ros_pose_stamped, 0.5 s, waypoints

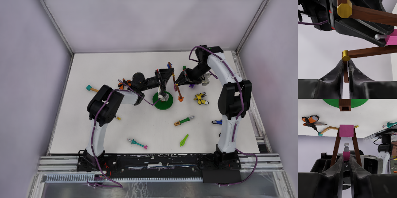R 373 -114 170, -12 57 -81, -98 -22 -1, 11. L 423 -84 209, 20 -97 14, 2 -14 -99, 7. Camera -150 17 968, 48 2 -88, -1 -100 -3
right_pose: {position: {x: 0.3732, y: -0.1143, z: 0.1697}, orientation: {x: -0.742, y: 0.595, z: 0.239, w: 0.196}}
right_gripper: {position: 0.0110}
left_pose: {position: {x: 0.4234, y: -0.0837, z: 0.2090}, orientation: {x: -0.067, y: 0.652, z: -0.752, w: 0.073}}
left_gripper: {position: 0.0069}

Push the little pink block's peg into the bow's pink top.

right_pose: {position: {x: 0.3738, y: -0.1143, z: 0.1630}, orientation: {x: -0.742, y: 0.595, z: 0.242, w: 0.193}}
right_gripper: {position: 0.0000}
left_pose: {position: {x: 0.4234, y: -0.0837, z: 0.2089}, orientation: {x: -0.068, y: 0.652, z: -0.752, w: 0.072}}
left_gripper: {position: 0.0000}
